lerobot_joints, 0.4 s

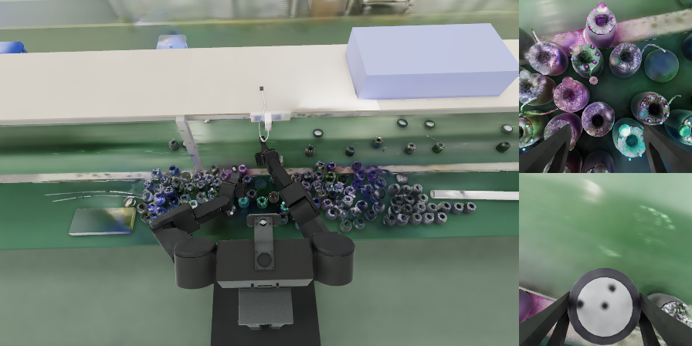R joints -44 -5 30 -48 -17 -8 53, 633 -20 72, 55 16 -82, 28 -96 0, 59. L joints 37 -31 -66 108 40 53 -67, 434 120 113, 49 -11 -87, -21 -98 1, 67. Camera -195 6 1341, 50 0 -87, -3 -100 -2
{"right_j1.pos": -43.5, "right_j2.pos": -4.6, "right_j3.pos": 30.0, "right_j4.pos": -47.7, "right_j5.pos": -17.0, "right_j6.pos": -8.5, "right_j7.pos": 53.3, "right_grip.pos": 59, "left_j1.pos": 36.6, "left_j2.pos": -31.1, "left_j3.pos": -65.8, "left_j4.pos": 107.9, "left_j5.pos": 40.2, "left_j6.pos": 52.6, "left_j7.pos": -67.4, "left_grip.pos": 67}

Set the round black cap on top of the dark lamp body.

{"right_j1.pos": -39.2, "right_j2.pos": 1.1, "right_j3.pos": 30.6, "right_j4.pos": -58.0, "right_j5.pos": -18.8, "right_j6.pos": -11.1, "right_j7.pos": 56.1, "right_grip.pos": 47, "left_j1.pos": 36.6, "left_j2.pos": -31.1, "left_j3.pos": -65.8, "left_j4.pos": 107.9, "left_j5.pos": 40.2, "left_j6.pos": 52.6, "left_j7.pos": -67.4, "left_grip.pos": 68}
